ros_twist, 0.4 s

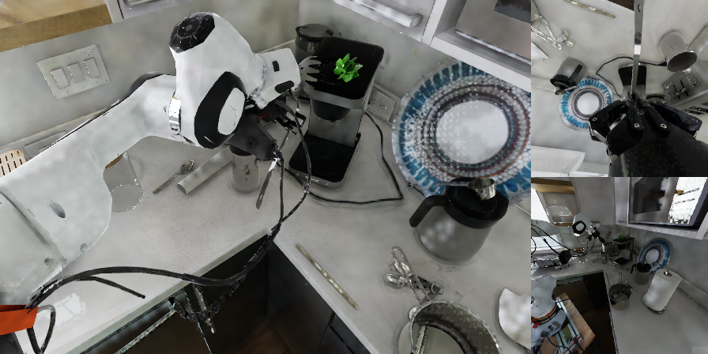R 647 92 320, 52 -29 -80, 34 93 -12, 11. Camera 92 -54 802, 62 23 -75, 35 -94 0

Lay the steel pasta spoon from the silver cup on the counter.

twist: {linear: {x: -0.038, y: -0.053, z: -0.109}, angular: {x: -0.06, y: 0.42, z: 0.54}}
gripper: {position: 0.000}
